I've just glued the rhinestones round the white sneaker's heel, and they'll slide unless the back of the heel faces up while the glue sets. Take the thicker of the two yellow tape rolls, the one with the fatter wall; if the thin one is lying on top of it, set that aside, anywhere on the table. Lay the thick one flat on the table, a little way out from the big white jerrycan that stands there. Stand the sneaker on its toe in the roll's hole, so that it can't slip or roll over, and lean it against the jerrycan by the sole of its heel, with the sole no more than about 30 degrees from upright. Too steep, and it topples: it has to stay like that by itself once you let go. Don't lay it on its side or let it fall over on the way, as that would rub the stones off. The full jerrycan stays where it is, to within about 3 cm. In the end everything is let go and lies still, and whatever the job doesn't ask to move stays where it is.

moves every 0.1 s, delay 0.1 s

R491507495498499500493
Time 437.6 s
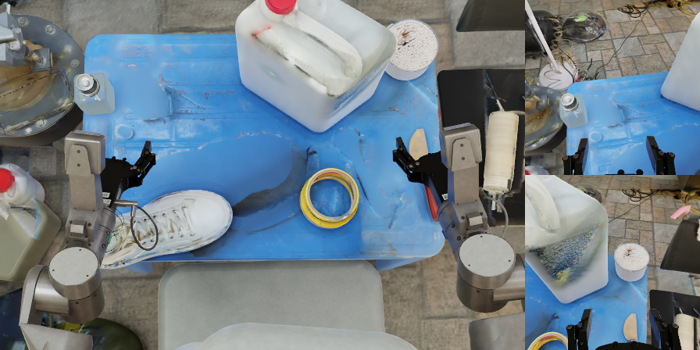C580 R560767310487559579598499518070e576715178 L446765310511557581599497488071e430715176

R481514491496497499493
R473521487494496499488
R472523485494496499491
R476518488495497499494
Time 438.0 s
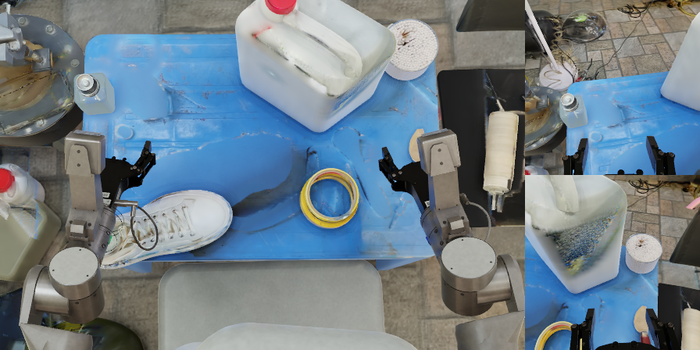C580 R551773306484564575598498522058e575715178 L446765310511557581599497488071e430715176

R476518488495497499491
R473520488494497499492
R473520487494497499495e501503505
R473519488495496499492e502503505
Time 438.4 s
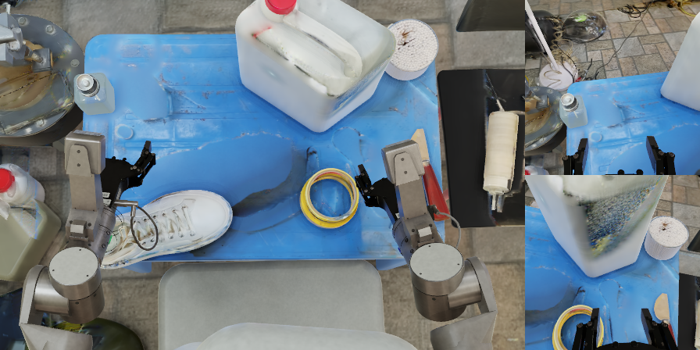C580 R543780301483570570597498525050e573716179 L446765310511557581599497488071e430715176

R472521487495495499492
R474520487495496499494
R475519487494497499500
R476517489495497499500
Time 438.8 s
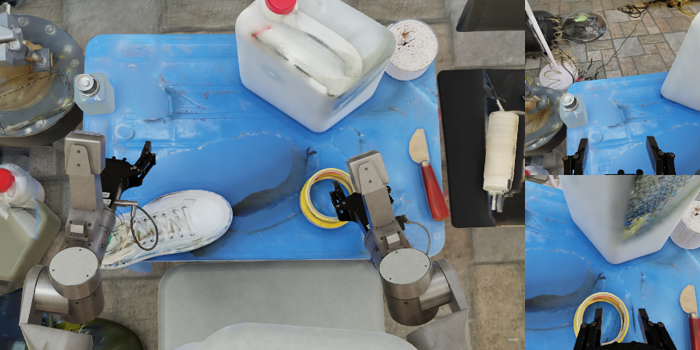C580 R533787296481575564595499531042e572717181 L446765310511557581599497488071e430715176

R478515491496497500500e500505508
R484512492497498500500e503504508
R488510494497498499500
R489509494497498499500
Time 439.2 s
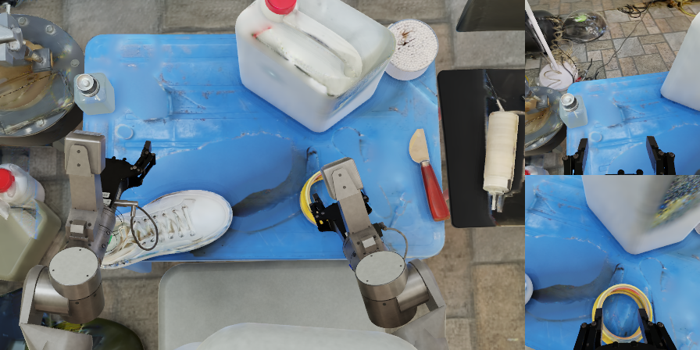C580 R525793292479578558594500534042e571718183 L446765310511557581599497488071e430715176

R490507496
R492506496499499499500
R493505497498499500500e504502505
R493505498e505503506
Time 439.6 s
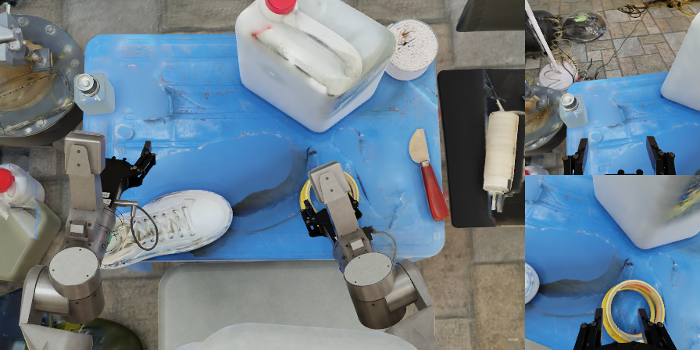C580 R521795290479580556594500535042e570719184 L446765310511557581599497488071e430715176

R495505498499498499500
R494505496
R496503498
R498502499
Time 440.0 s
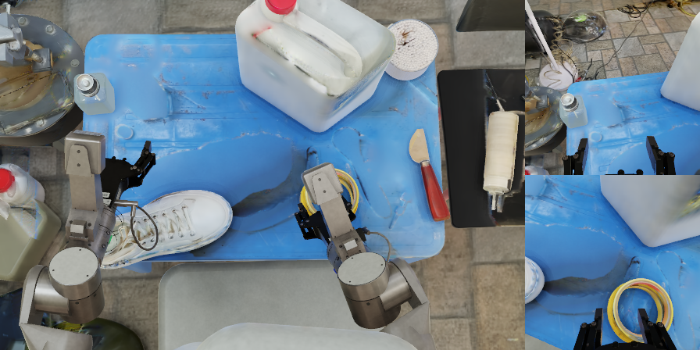C580 R520797289478581555593500536042e571720186 L446765310511557581599497488071e430715176

hold
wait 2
R498509503
R497518506
R497523507
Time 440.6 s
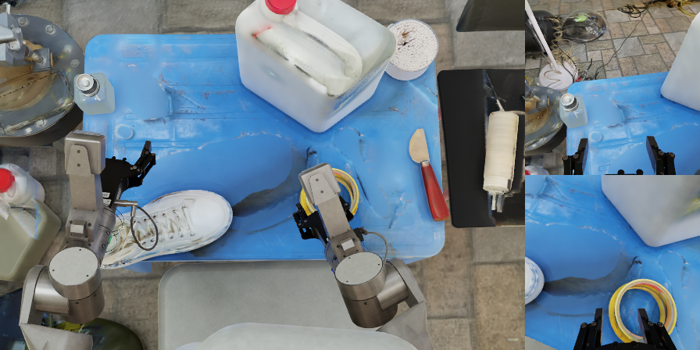C580 R519799290478581555593500536042e570720187 L446765310511557581599497488071e430715176

R497523508
R497515505
R498511504e505505512
R497511505e506505513
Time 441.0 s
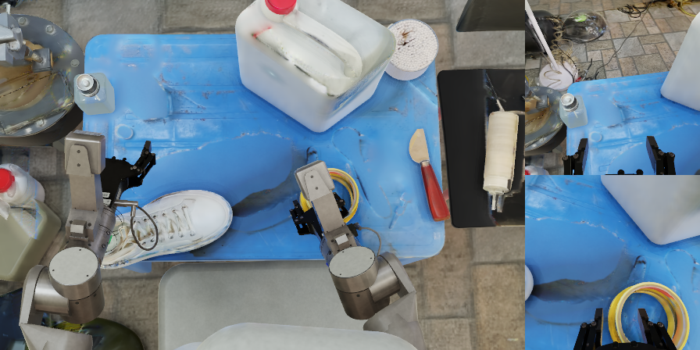C580 R518807292479581555593500536042e569723191 L446765310511557581599497488071e430715176

R500509504499499499460
R500503501499499500460
R500500500500500500470
R500500499500500500490
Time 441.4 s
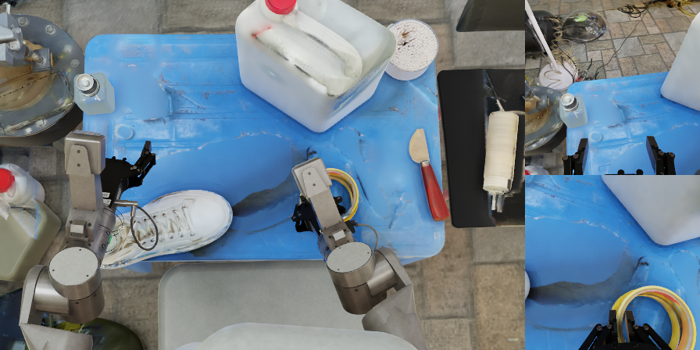C580 R518809294479581555593500537007e570724194 L446765310511557581599497488071e430715176

R499500499500500500493
R499501499500500500493
R500501499500500500493
R500488499
R500475500
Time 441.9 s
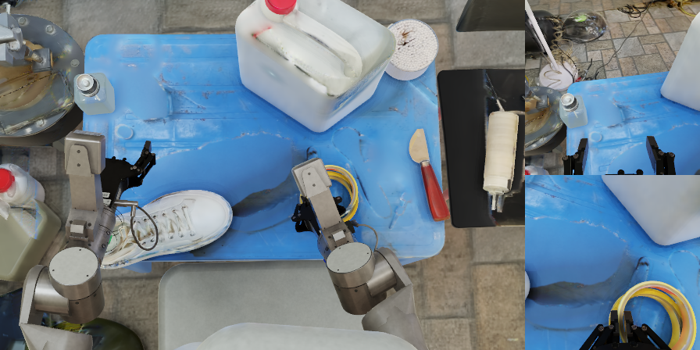C580 R518809293479581554593500537007e570724194 L446765310511557581599497488071e430715176

R500479502
R500492501
hold
hold
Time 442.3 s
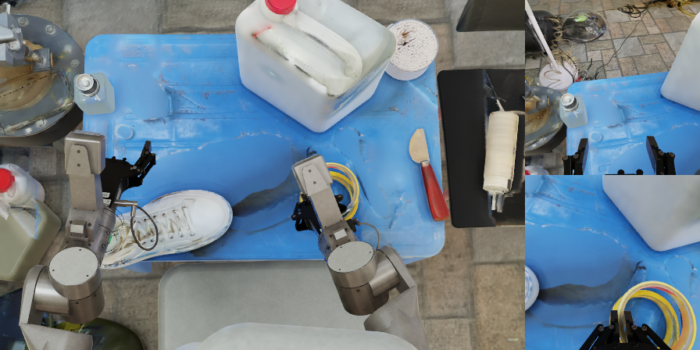C580 R517803294478581555593500537007e571723192 L446765310511557581599497488071e430715176

hold
R514501495
R527502490
R536504487
R537503487
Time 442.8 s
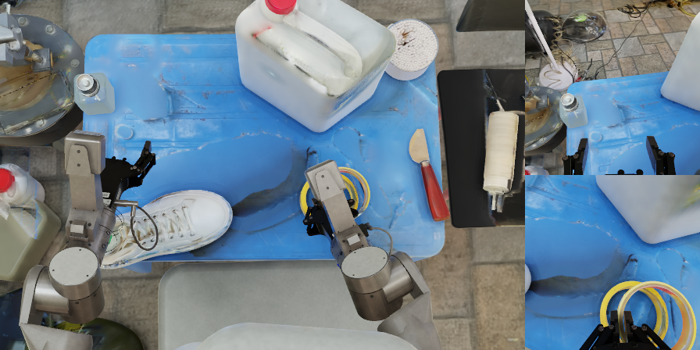C580 R524803291478581555593500537007e575721190 L446765310511557581599497488071e430715176

R536503487
R536504487
R534506487
R530506489
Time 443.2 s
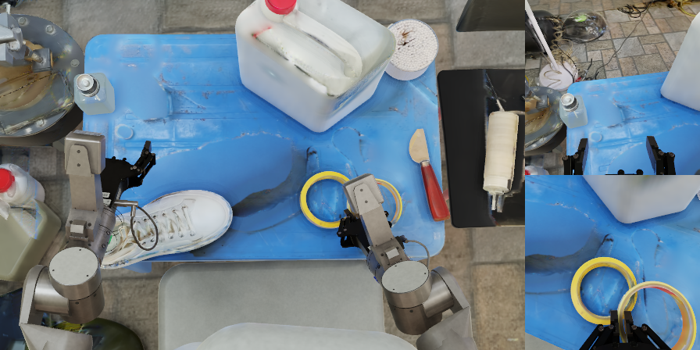C580 R537805286478581555593500537007e584716185 L446765310511557581599497488071e430715176

R520504493
R511509496
R506513498
R506515498
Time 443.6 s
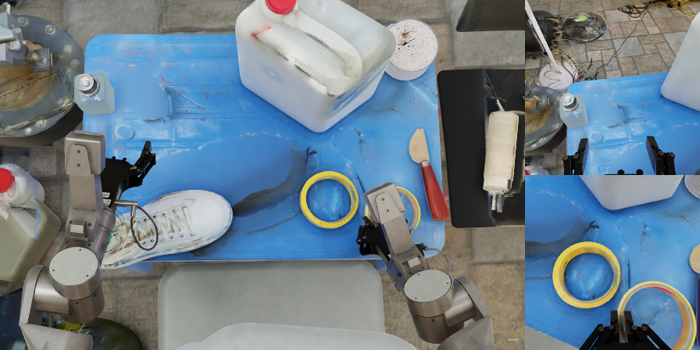C580 R544808284478581555593500537007e587714184 L446765310511557581599497488071e430715176

R504511500
R502507501
R501506502
R500506502
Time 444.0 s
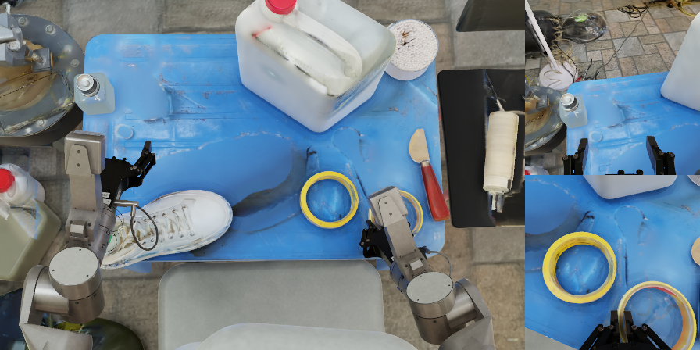C580 R546812283479581555593499537007e587715185 L446765310511557581599497488071e430715176

R499507501
R499508501
R499508501
R499504501500500500527
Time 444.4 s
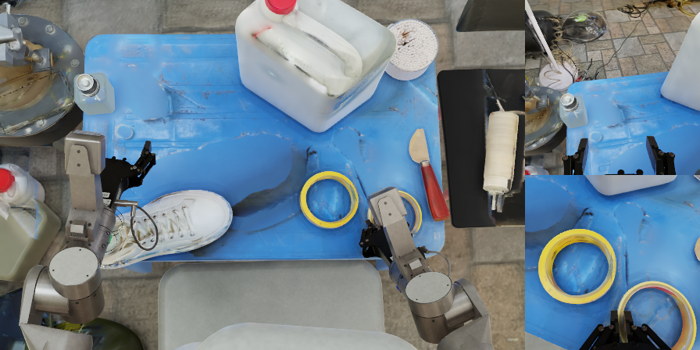C580 R546815283479581555593500537007e587716186 L446765310511557581599497488071e430715176

R499501501500500500527
R499500501500500500522
R499501501500500500506
R499500501
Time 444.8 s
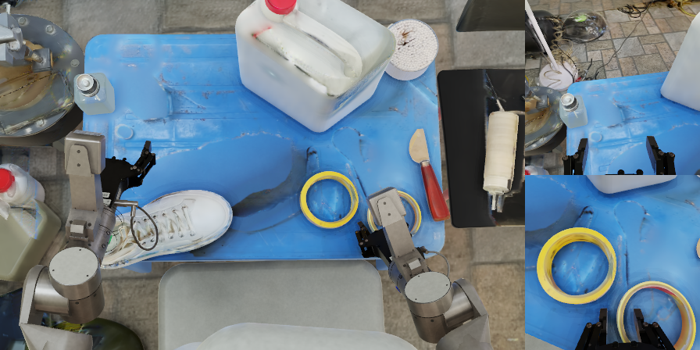C580 R546815283479581555593500537032e586716186 L446765310511557581599497488071e430715176

hold
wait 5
R500488500500500500509
R500476500500500500509
R495471513501499501506
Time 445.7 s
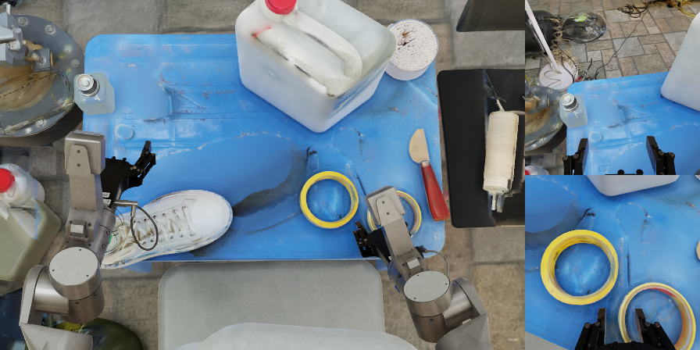C580 R545811284479581554593500537040e587716186 L446765310511557581599497488071e430715176

R490474523
R490482525501499501500
R491491519
R494498512
